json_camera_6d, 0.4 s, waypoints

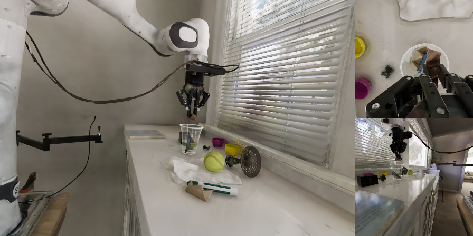R 56 -16 775, -7 100 7, -95 -4 -29, 22. Camera 224, 9 -99 -11
{"arm": {"position": [0.056, -0.016, 0.775], "rotation": [0.290, 0.089, -0.953, -0.955, -0.043, -0.295], "gripper": 0.022}}

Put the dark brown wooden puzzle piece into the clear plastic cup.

{"arm": {"position": [0.056, -0.017, 0.785], "rotation": [0.305, 0.128, -0.944, -0.948, -0.052, -0.313], "gripper": 0.000}}
